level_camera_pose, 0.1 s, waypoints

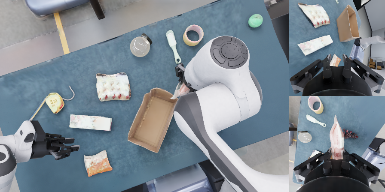R 150 683 86, -2 100 -7, 66 -3 -75, 37. L -276 775 -132, 68 73 -5, 63 -63 -45, 42. Camera 952, 0 100 7, 100 0 0
R537671272498600493566497425037 L431694217568573495563437455042

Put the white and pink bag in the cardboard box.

R527671257492599487577498437037 L432691224559580492562449440042
